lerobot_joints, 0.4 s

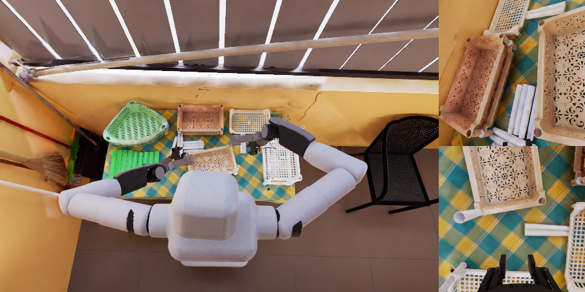R joints 91 57 -114 -107 30 36 49, 359 -175 189, -1 21 -98, 100 4 0, 31. L joints -34 72 89 -117 -18 22 14, 358 188 121, 64 -33 -69, -77 -33 -55, 26. Camera 7 -9 1309, 31 -1 -95, 2 -100 1
{"right_j1.pos": 90.5, "right_j2.pos": 57.1, "right_j3.pos": -114.1, "right_j4.pos": -106.6, "right_j5.pos": 30.4, "right_j6.pos": 35.9, "right_j7.pos": 49.1, "right_grip.pos": 44, "left_j1.pos": -34.0, "left_j2.pos": 71.6, "left_j3.pos": 89.2, "left_j4.pos": -116.9, "left_j5.pos": -18.3, "left_j6.pos": 21.8, "left_j7.pos": 14.4, "left_grip.pos": 37}

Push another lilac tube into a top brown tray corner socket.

{"right_j1.pos": 90.5, "right_j2.pos": 57.1, "right_j3.pos": -114.1, "right_j4.pos": -106.6, "right_j5.pos": 30.4, "right_j6.pos": 35.9, "right_j7.pos": 49.1, "right_grip.pos": 45, "left_j1.pos": -19.5, "left_j2.pos": 66.9, "left_j3.pos": 76.1, "left_j4.pos": -107.4, "left_j5.pos": -51.9, "left_j6.pos": 6.8, "left_j7.pos": 28.2, "left_grip.pos": 37}
